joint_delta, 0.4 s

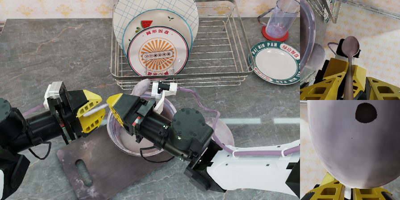R joints 50 102 41 64 -7 88, 292 86 208, 54 84 5, 7 2 -100, 7. L joints -7 72 20 49 54 -103, 281 116 210, 44 -90 -3, 25 9 96, 30. Camera -9 5 707, 52 0 -85, 0 -100 0

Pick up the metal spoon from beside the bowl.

R497501500503514505493 L502496496493513508501
